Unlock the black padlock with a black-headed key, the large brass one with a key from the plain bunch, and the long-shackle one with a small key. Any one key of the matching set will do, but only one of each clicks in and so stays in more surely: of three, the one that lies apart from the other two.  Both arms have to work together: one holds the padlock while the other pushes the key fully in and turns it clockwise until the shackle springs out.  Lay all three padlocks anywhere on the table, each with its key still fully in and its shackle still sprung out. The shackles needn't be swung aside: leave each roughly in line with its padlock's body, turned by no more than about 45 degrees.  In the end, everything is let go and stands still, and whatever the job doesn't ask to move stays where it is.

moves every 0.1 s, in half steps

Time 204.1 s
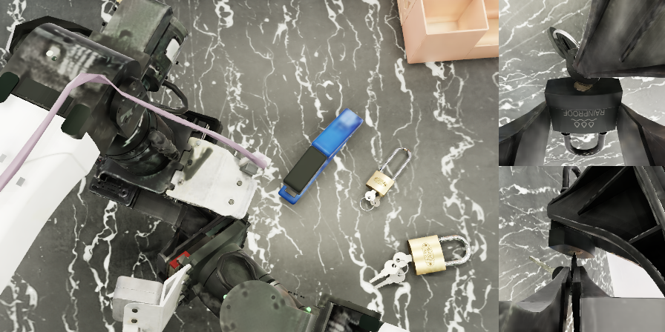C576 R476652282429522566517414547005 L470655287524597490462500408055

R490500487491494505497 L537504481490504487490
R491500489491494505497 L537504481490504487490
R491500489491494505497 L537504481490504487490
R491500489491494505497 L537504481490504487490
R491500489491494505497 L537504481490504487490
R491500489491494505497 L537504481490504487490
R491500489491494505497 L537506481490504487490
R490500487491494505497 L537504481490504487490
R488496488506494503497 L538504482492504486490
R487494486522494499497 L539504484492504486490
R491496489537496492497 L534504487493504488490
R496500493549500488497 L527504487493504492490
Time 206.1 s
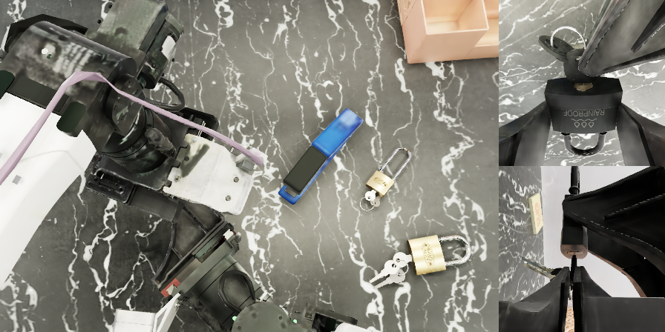C576 R475652282430501571501400502013 L470655288524597491462500407055

R514504492505502497517 L510504490
R518520494499506491500 L501506495
R518522494498506492500 L498506497
R517522497498506492500 L497506499
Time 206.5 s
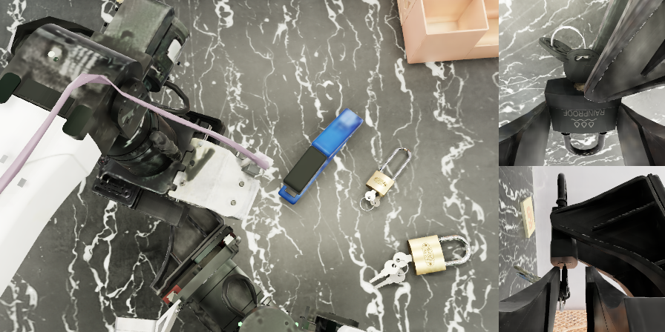C576 R475651281429498570501400499023 L472655286526596489461500408055

R514522501496506493500 L496506500
R524520493496506493500 L492506502
R528514481497504495500 L490506503
R541510467 L480506509
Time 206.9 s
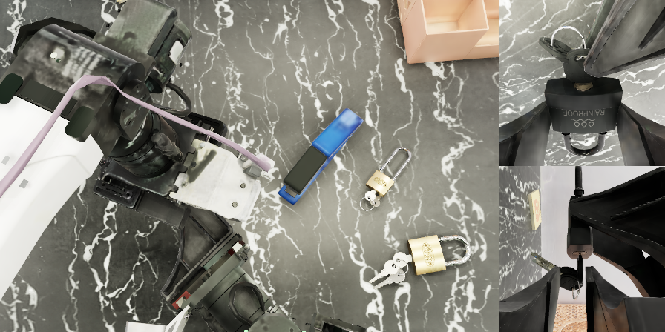C576 R478655279430502571497400500023 L472655286525596488461499408055

R549494460 L467506515
R561486465 L456506521
R568486474 L448508526503500505490
R565488485500504504500 L436526533511502515490
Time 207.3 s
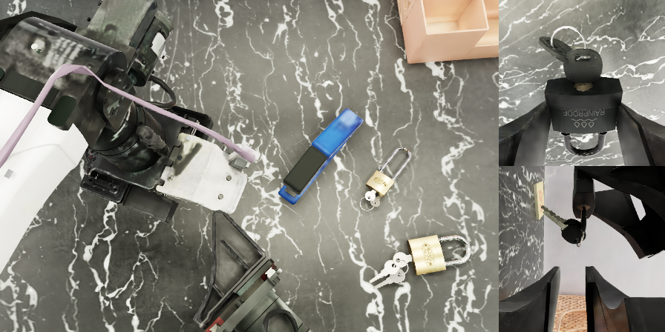C576 R488655273430503571496400500023 L467655288525596489462499407055

R559488494500504504500 L427542538520506523490
R546490499 L426552536523508528490
R529492502 L420550542531508530490
R513492502 L418534550541506531490
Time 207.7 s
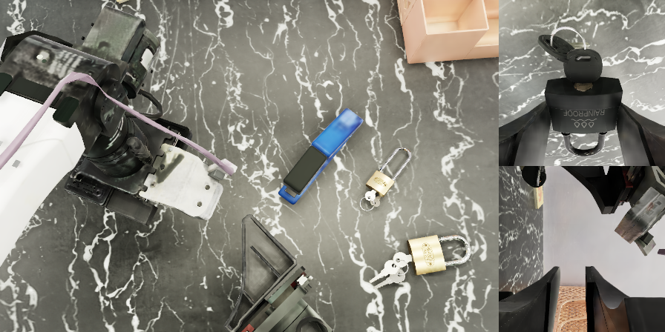C576 R494654271430502572497400500023 L458666289513599490460496408055

R504494502 L422522550544506528490
R502496503 L420522546545504529490
R502496503 L418528543546504531490
R502496503 L420530537543504530490
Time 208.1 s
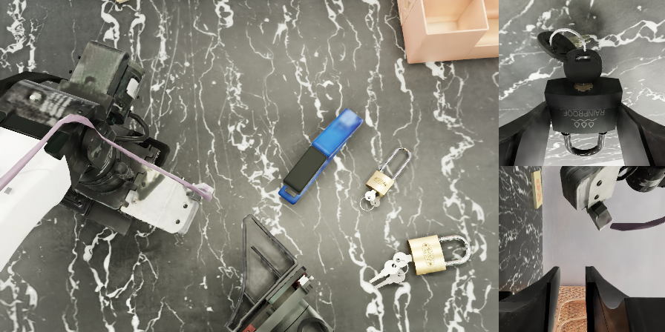C576 R494653271430501572498400500023 L448674290500600502458502409055

R502498503 L433528528536504526490
L447522524532502519490
R502502503 L457516513529502513490
R500504504 L461514500524502509490
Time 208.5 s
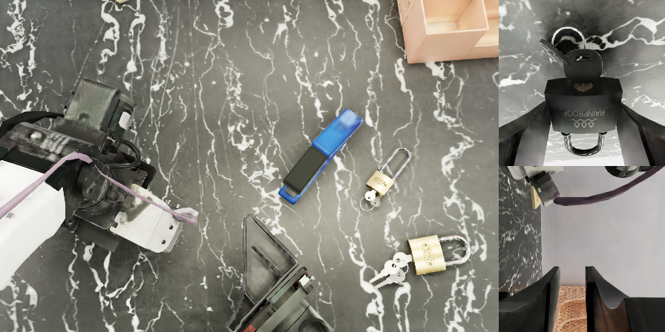C576 R494652271430501572499400500023 L443682288494599508457504410055

R500504504 L459506489522500506490
R499504503 L458504483519500505490
R498504501 L460502486514500508490
R499504498 L462506483509500508490
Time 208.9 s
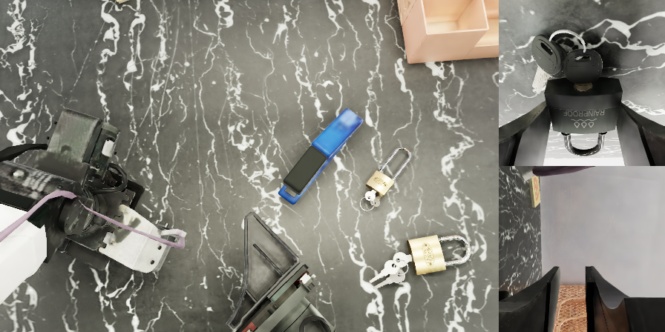C576 R495652272431501572499400500023 L439684283494599512457509410055

R499504498 L466506485507500508490
R499504498 L466504485508500507490
L469496495512500505490
L475500493499500494490
